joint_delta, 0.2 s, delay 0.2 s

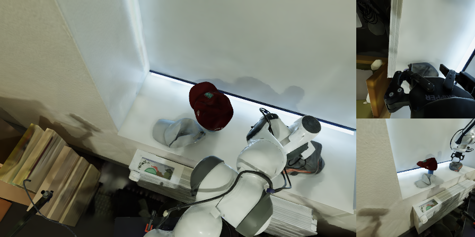R joints -34 25 -13 -109 13 138 41, 459 -463 156, 10 -1 -99, 99 -11 10, 88. Camera 35 1 1278, 46 0 -89, 2 -100 1

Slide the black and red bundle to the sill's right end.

done
